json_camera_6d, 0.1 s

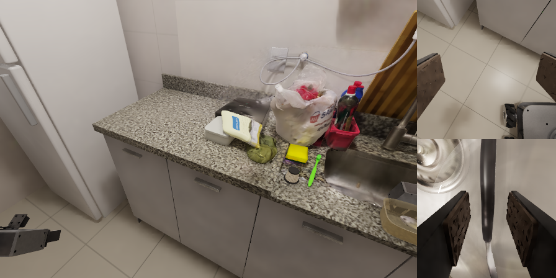R 712 284 735, 7 71 70, 93 20 -29, 30. L -457 261 536, -4 35 94, 100 0 4, 78. Base. Camera 716, -1 -82 -58
{"right": {"position": [0.712, 0.284, 0.735], "rotation": [0.353, -0.676, 0.647, 0.933, 0.205, -0.295], "gripper": 0.030}, "left": {"position": [-0.457, 0.261, 0.536], "rotation": [-0.010, -0.937, 0.349, 0.999, 0.003, 0.038], "gripper": 0.078}, "base": [0.000, 0.000, 0.000]}

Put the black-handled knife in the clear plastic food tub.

{"right": {"position": [0.712, 0.287, 0.737], "rotation": [0.351, -0.676, 0.647, 0.934, 0.203, -0.294], "gripper": 0.030}, "left": {"position": [-0.457, 0.261, 0.536], "rotation": [-0.011, -0.937, 0.349, 0.999, 0.004, 0.040], "gripper": 0.078}, "base": [0.000, 0.000, 0.000]}
